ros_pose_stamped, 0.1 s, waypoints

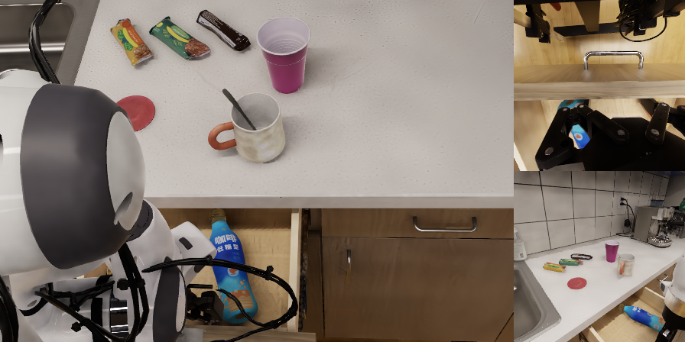R 337 24 -89, 1 1 -100, 4 100 1, 87. Camera -9 -201 841, 56 10 -82, 2 -99 -10
pose: {position: {x: 0.3373, y: 0.0236, z: -0.0892}, orientation: {x: 0.022, y: 1.000, z: 0.006, w: 0.004}}
gripper: {position: 0.0870}

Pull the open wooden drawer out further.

pose: {position: {x: 0.2917, y: 0.0244, z: -0.0851}, orientation: {x: 0.024, y: 1.000, z: 0.003, w: -0.005}}
